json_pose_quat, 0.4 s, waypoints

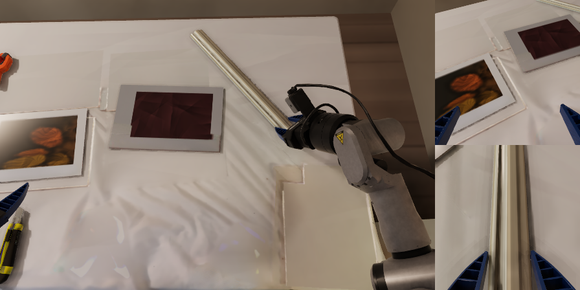R 564 -175 17, 52 40 -75, 62 -79 0, 44. L 347 413 232, 76 -31 -57, -37 -93 1, 102. Camera 150 -19 841, 40 3 -92, 0 -100 -3
{"right": {"position": [0.564, -0.175, 0.017], "rotation": [0.113, -0.885, -0.306, -0.332], "gripper": 0.044}, "left": {"position": [0.347, 0.413, 0.232], "rotation": [0.094, 0.870, -0.165, 0.454], "gripper": 0.102}}

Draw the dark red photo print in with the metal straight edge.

{"right": {"position": [0.593, -0.150, 0.018], "rotation": [0.113, -0.884, -0.306, -0.334], "gripper": 0.000}}
